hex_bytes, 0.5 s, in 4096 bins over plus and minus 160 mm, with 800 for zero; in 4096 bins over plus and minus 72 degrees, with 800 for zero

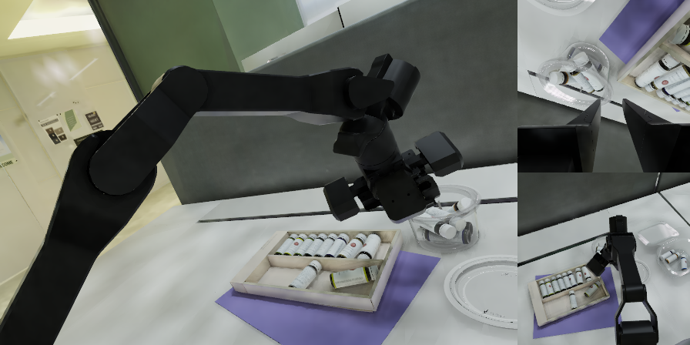R 143 251 492, 23 84 50, -97 17 16, 25. Camera 359, -10 25 96, 93 37 0

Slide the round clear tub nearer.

7EB7E59738037F6808B54
